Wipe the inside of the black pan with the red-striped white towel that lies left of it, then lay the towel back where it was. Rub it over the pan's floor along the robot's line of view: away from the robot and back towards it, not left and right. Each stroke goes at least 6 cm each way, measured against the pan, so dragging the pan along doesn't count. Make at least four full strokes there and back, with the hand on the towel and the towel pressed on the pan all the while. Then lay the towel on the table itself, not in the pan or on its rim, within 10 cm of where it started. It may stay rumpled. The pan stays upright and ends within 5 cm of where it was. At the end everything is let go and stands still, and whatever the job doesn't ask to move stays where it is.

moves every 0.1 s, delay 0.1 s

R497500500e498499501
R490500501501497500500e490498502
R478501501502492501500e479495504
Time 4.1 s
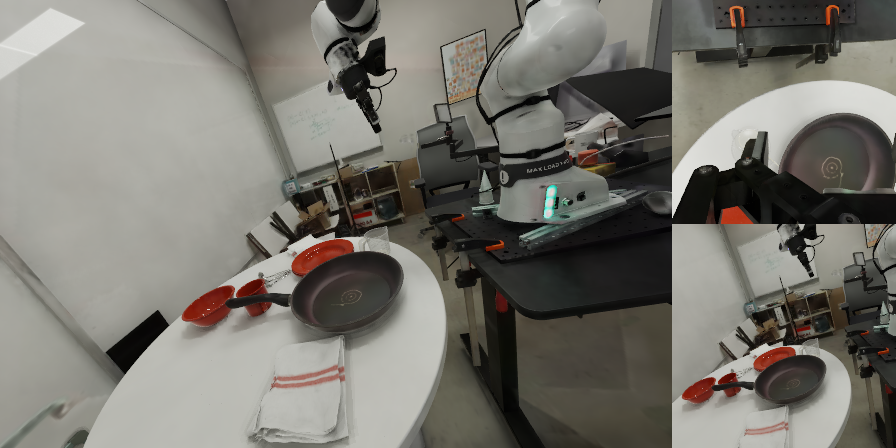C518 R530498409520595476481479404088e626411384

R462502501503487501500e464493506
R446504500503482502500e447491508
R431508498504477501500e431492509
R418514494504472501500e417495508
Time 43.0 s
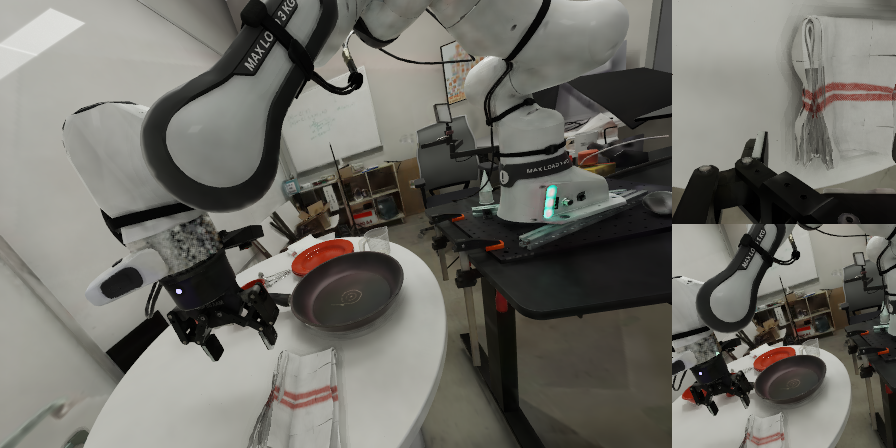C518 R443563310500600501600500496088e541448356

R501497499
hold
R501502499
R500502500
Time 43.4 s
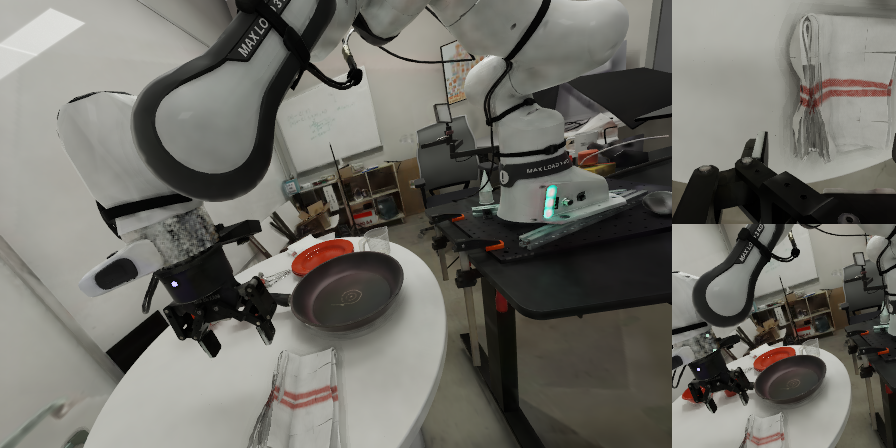C518 R443562309501600500600499496088e542448356

R500502500
R499502500
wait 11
R498500499
R498500499
R498500499
R498500499
R498500499
R498500499
hold
hold
hold
hold
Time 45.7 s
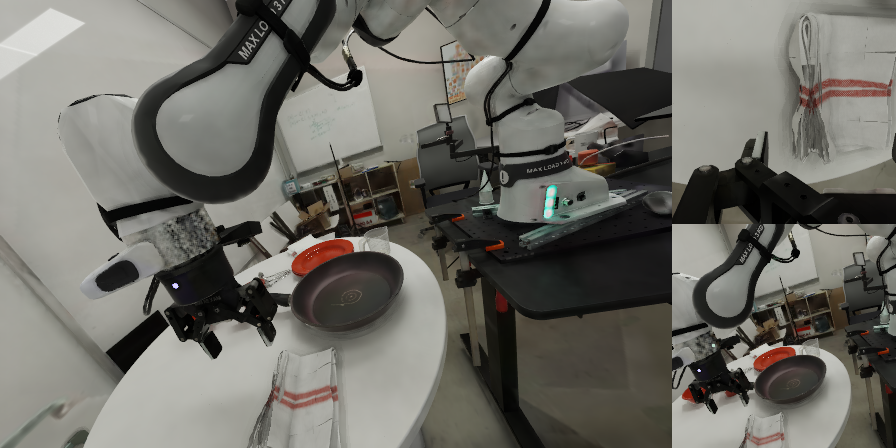C518 R443562309501600500600499496088e542448356

hold
hold
hold
hold
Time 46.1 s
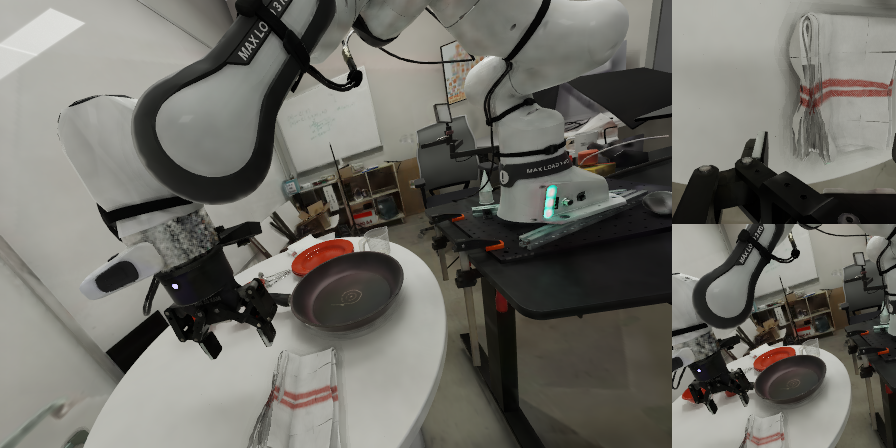C518 R443562309501600500600499496088e542448356

done
